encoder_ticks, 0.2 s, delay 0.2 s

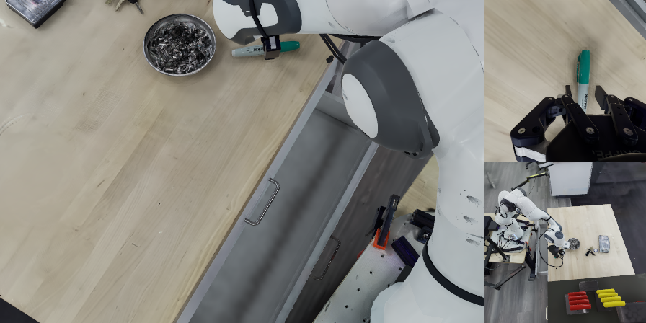R joints -23 24 -4 -118 1 140 -73, 521 -273 22, -4 -1 -100, -71 71 2, 44. Camera 157 287 1057, 23 -30 -93, -79 -61 0
1785,2322,1999,711,2065,3638,1213,44

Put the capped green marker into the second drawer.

1776,2321,2008,695,2085,3668,1189,4
